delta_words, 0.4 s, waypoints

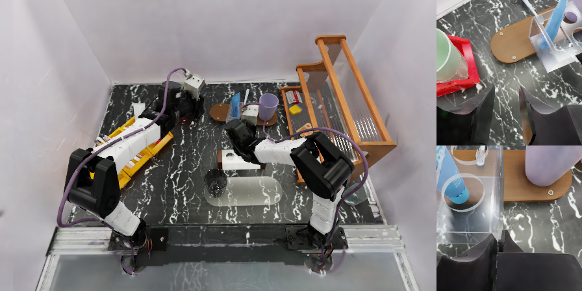R 104 777 538, 22 39 89, 98 -5 -22, 4. L -85 663 557, 51 46 73, 82 0 -57, 27. Camera 849, -2 86 51, 100 2 0

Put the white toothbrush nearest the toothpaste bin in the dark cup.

R right 2 up 14 near 1 tipaway 3 cw 1 tipleft 2 close 4 L right 0 tipaway 0 close 1
